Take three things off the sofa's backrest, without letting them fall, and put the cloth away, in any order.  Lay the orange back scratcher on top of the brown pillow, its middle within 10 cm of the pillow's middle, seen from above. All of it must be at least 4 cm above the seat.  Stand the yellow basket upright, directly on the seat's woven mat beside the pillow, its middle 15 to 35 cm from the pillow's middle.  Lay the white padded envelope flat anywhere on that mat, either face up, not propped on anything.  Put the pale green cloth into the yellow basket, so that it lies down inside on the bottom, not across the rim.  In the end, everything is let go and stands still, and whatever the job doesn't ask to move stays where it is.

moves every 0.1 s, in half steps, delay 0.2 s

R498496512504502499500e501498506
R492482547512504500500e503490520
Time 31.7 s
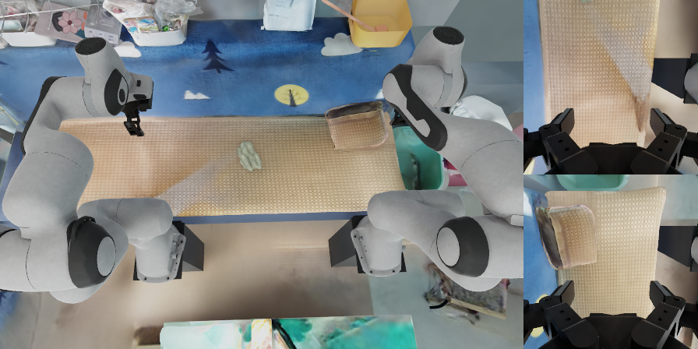C568 R599728394497600502503502400085e602645274 L399730385502600497506497400085e402645268

R480462597524510501500e503482542
R465440652537516503500e505470572
R447420696547522506500e507460602
R427408727552524509500e505456628
R412400741554524515500e499456645
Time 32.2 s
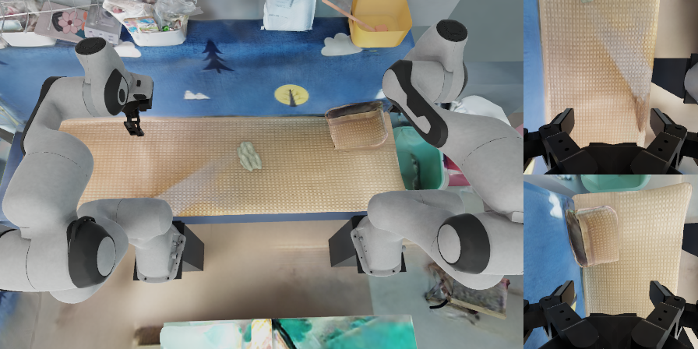C568 R597720408497598519498519402085e603643278 L399730385502600497506497400085e402645268

R404396738553522519500e492462652
R402400721551520522500e487472647
R408410691545516522500e485480633
R421426651537512521500e486490609
R443450604524510515500e488494578
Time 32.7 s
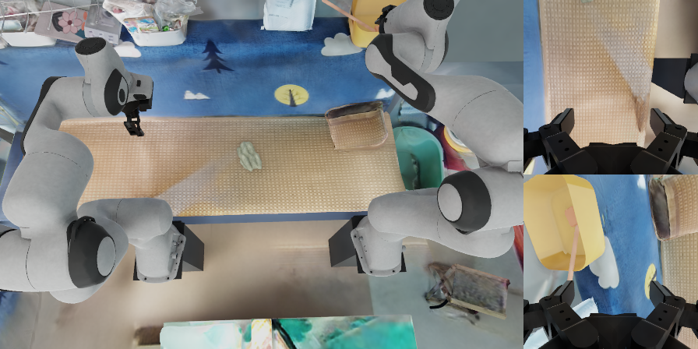C568 R581698448491583556482554418085e603638297 L399730385502600497506497400085e402645268

R468476561511506511500e492498549
R486492530505504505500
R494498515
R495502509
R495502507
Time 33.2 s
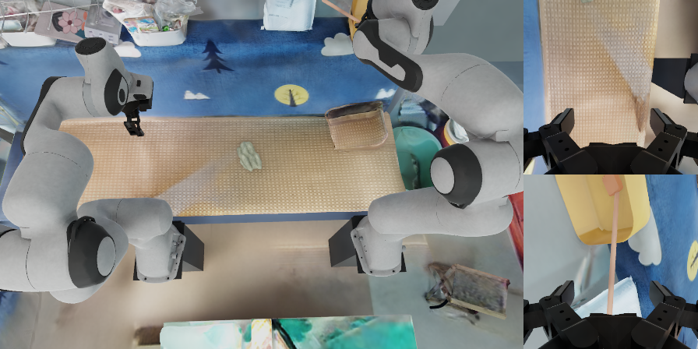C568 R573690464487573567474563426085e601636309 L399730385502600497506497400085e402645268

R497504506
R497504506
R497504506
R497504506
R497502504
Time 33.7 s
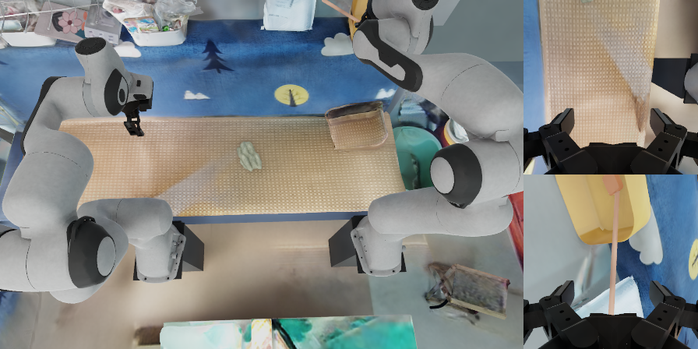C568 R573690464487573567473563427085e601636309 L399730385502600497506497400085e402645268

hold
hold
hold
hold
hold
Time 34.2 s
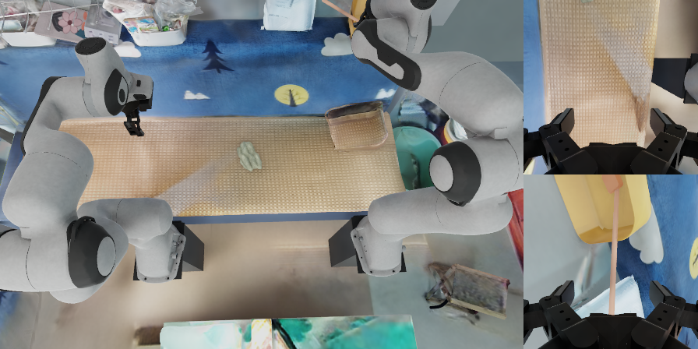C568 R572690465487573567473562427085e601636310 L399730385502600497506497400085e402645268

hold
R497518510511504507460
R491536523522508513460
R484560534533512522460
R481582537538512525471
R479588543534512526486
R480588551529512524500
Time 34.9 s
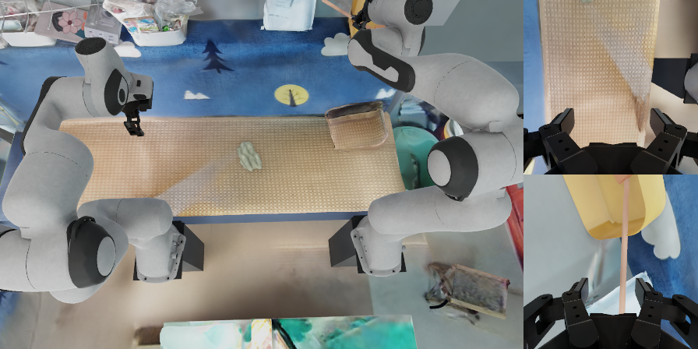C568 R571693470485563577466569437049e600637314 L399730385502600497506497400085e402645268

R491560541520510516500
R497542543511506509500
R503526542505504505500
R507508539
R509502537
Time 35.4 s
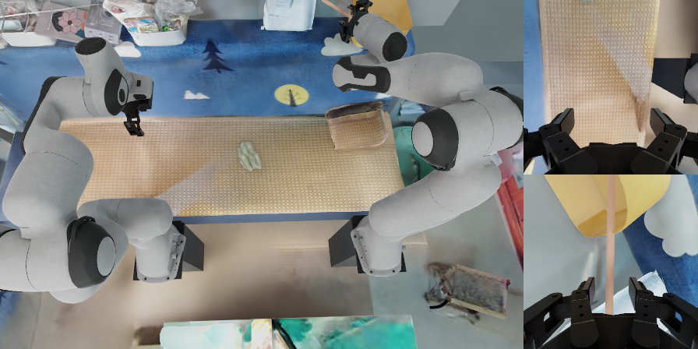C568 R566707477482548586455574449040e596639330 L399730385502600497506497400085e402645268

R508504533
R508506529
R509506523
R510504517
R511500511
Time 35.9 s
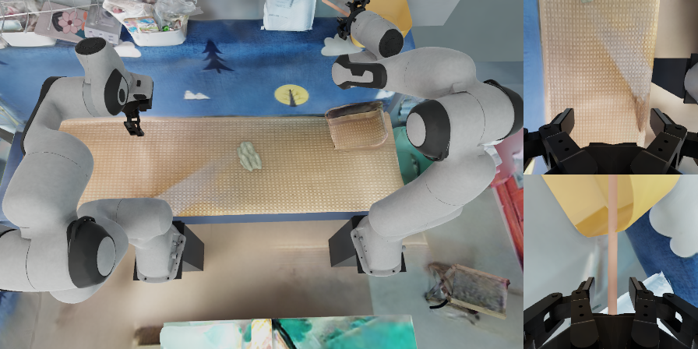C568 R565709483482548586454573450040e595641335 L399730385502600497506497400085e402645268

R513498506
R515496506502502500463
R515496504502502500463
R513498504500502500464
R510500503500502498479
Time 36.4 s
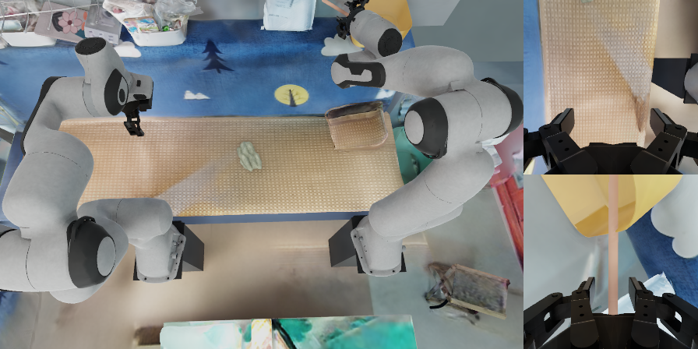C568 R565709484482547586454573450032e595641337 L399730385502600497506497400085e402645268

R504500501500502498494
hold
hold
R496502501
hold
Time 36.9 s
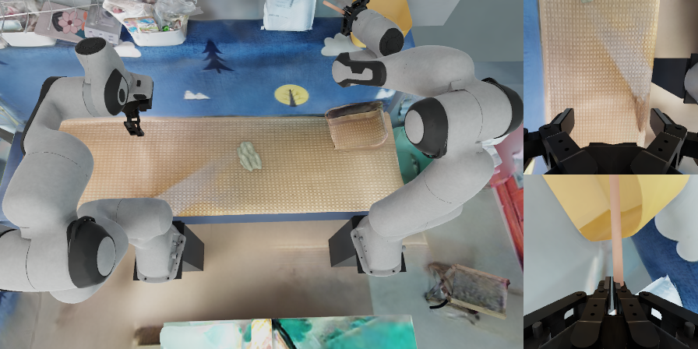C568 R567709484484547587453573451004e595641337 L399730385502600497506497400085e402645268

hold
hold
hold
R501480496502492488497
R501462490505486475497
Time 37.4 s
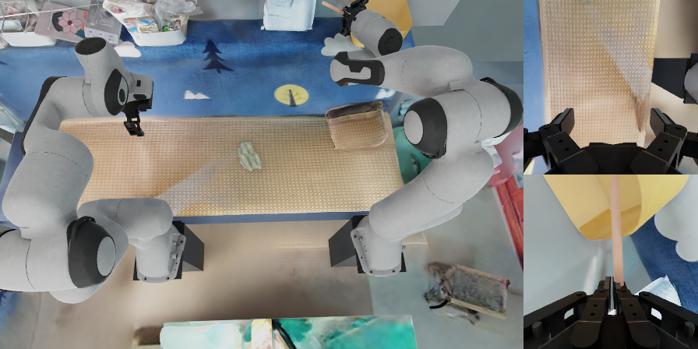C568 R566709484484547587454574451004e595641337 L399730385502600497506497400085e402645268

R500442484505480463497
R499428476507476459500
R496420468506474457500
R499420464506474457500
R504440467504482467498
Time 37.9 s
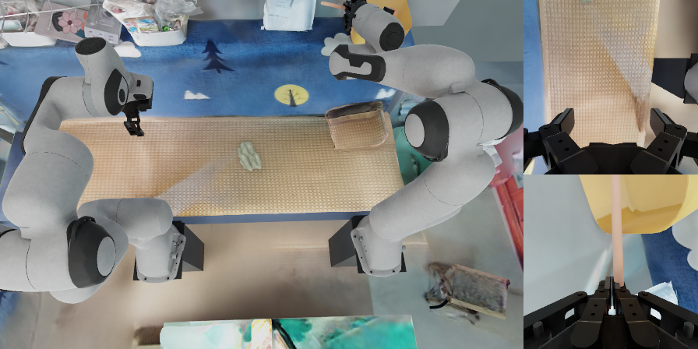C568 R566702485484546587474583451002e595640335 L399730385502600497506497400085e402645268

R504458471501488478498
R505478477498494486498
R506492481497498492498
R506498485
R506498485
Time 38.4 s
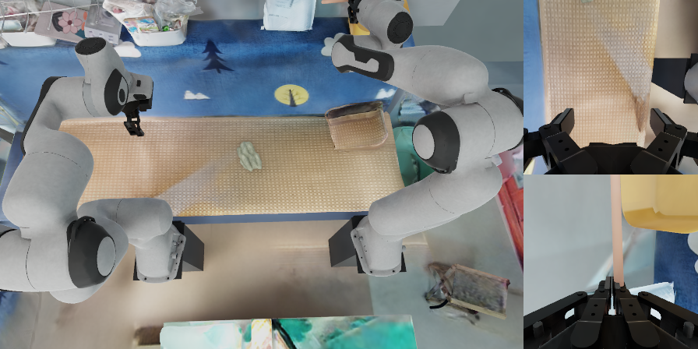C568 R566693482483546587493588452002e597638328 L399730385502600497506497400085e402645268

R504498485
R504498485
R504496485
R504496485
R502498488
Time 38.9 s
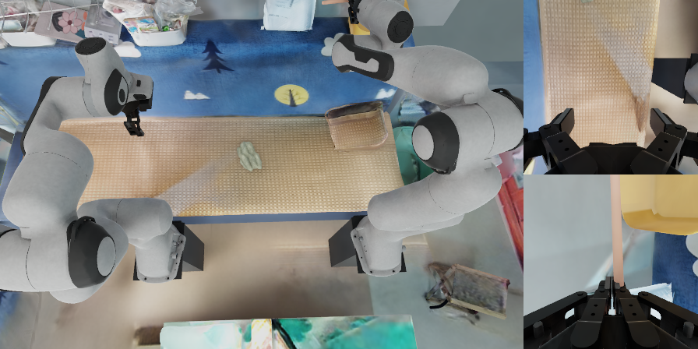C568 R566693482483547587494587452002e596638328 L399730385502600497506497400085e402645268

R503502490
R501506494
R501506496
hold
hold
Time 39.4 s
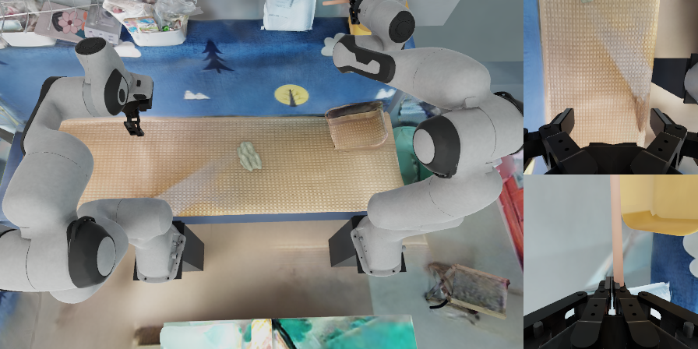C568 R566692480483547586495587451002e596638326 L399730385502600497506497400085e402645268

R498498502
R498496502
R499496504
R501496504
R501496504
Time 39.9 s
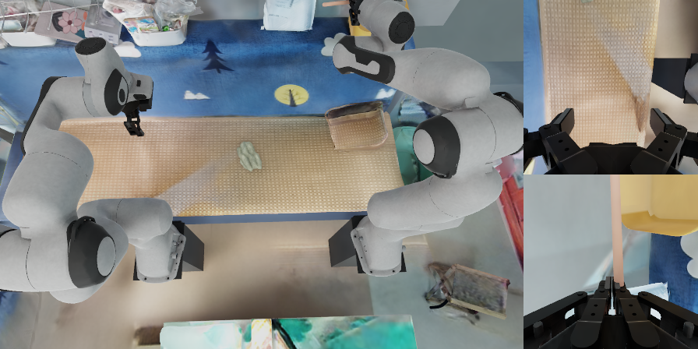C568 R566693480483548586495587451002e596638325 L399730385502600497506497400085e402645269

R501496504
R499498504
R499498504
R503492473490500497498 L521520507500510500500
R507486445477500495498 L541540517500522500500
R510482424469500494498 L555554523500528500500
R516476403465500494498 L568568525500532500500
R518476393463502495498 L572576527498534500500
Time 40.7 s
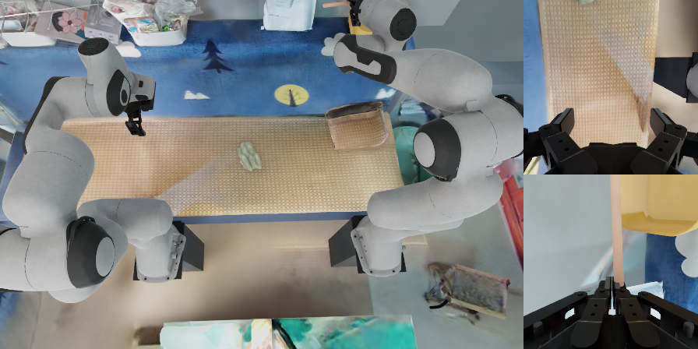C568 R567693478484553583496584446002e596638322 L401731386501600498501498400085e402644270

R522488386459502493498 L574578529498536498500
R525500386457504494498 L574578529498538498500
R526514388455506492498 L574578529498536496500
R529524393455506492498 L576578528498536496500
R528542404455506492498 L576578528498536496500
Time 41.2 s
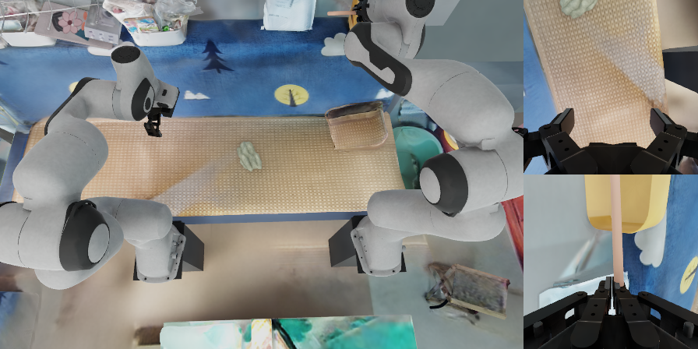C568 R568688460486572568501569427002e596637305 L413742391499600499479499402085e400641279

R529554416457506492498 L576578526498536496500
R528572438461506491498 L578578528498536496500
R526586454464508490498 L578576528498536496500
R526594466468508490498 L579574530498536496500
R524604481473508491498 L579572532498536496500
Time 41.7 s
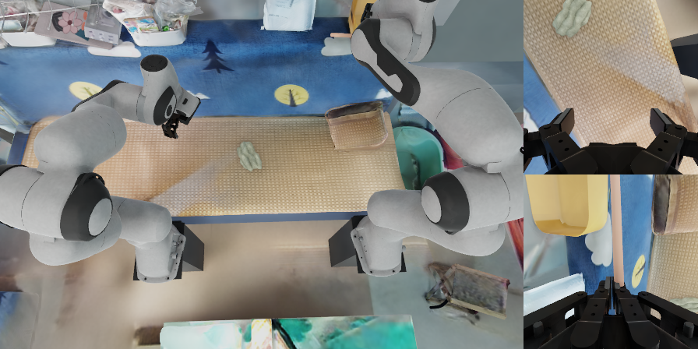C568 R570696443489588546504547412002e596638297 L425755396498600500457499410085e401637293

R521610493477506493498 L579572536498536496500
R518610502479506493498 L577572536496536497500
R515610508481506492498 L577574536496536497500
R514610514483506492498 L577576536496536499500
R512608517487506494498 L575576537498536498500
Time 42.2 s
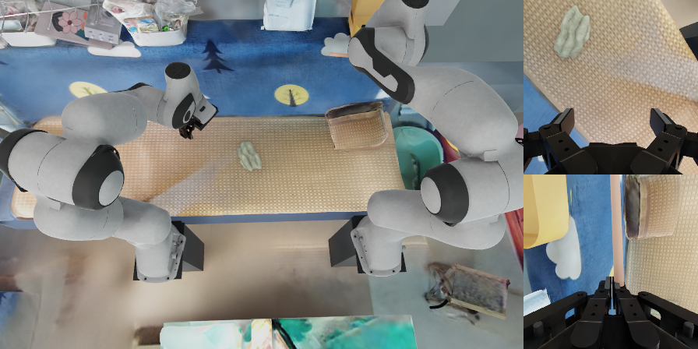C568 R573713438492595532504532405002e596637301 L438767400499600501438500421085e405637309

R510608517487506494498 L575578537498538500500
R510610515487506494498 L574578539498540500500
R510608515487506492498 L572576539498538500500
R510608515489506491498 L572578539498538500500
R510608517489506491498 L574578539500538502500
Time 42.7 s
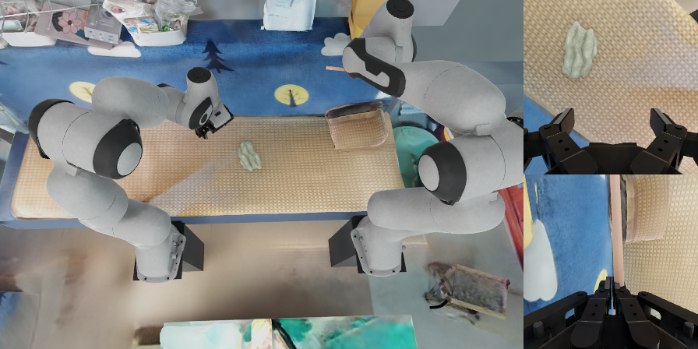C568 R574732438493597522503522403002e596637312 L451779405500600500422500437085e411640326

R510608517491506491498 L574578539500538502500
R510610517493506489498 L571582537500536500500
R508610517496506486498 L567586536500536500500
R506610517498506486498 L561588534500534500500
R504610518502506484498 L546590528500526500500
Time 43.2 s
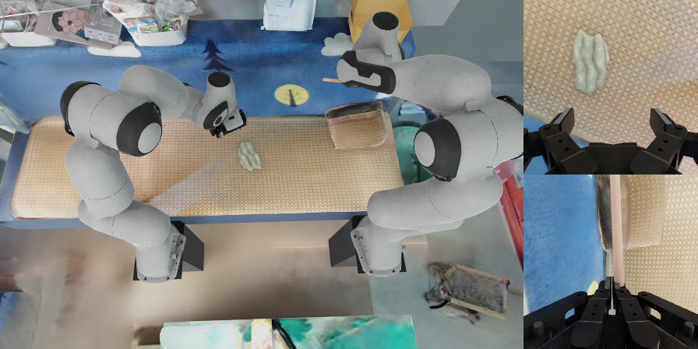C568 R575750440498599516502516401002e596638325 L463791410500600500410500456085e418647341

R504612518504508481498 L535590522500518500500
R502610518506508481498 L523588519500512500500
R498612516509508479498 L512564517500510502500
R496612519513508476498 L504540516502506502500
R499610520515508476498 L502520514
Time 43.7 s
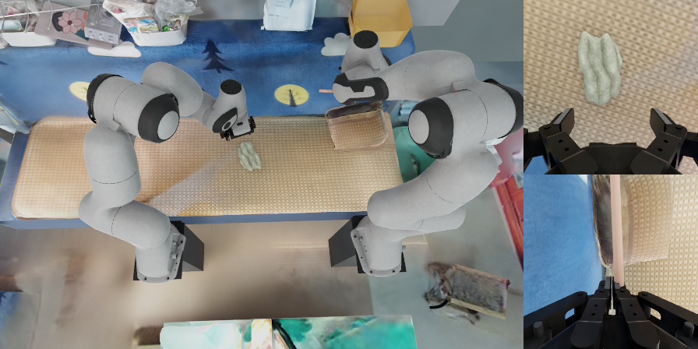C568 R576768442509598517500517402002e597641338 L471805413500600499406500467085e423656353

R497610523517508476498 L500508514
R498610529519508473498 L499504510
R498608534520506471498 L499504510
R499610536520506471498 L499506506
R499612538520506471498 L501506504
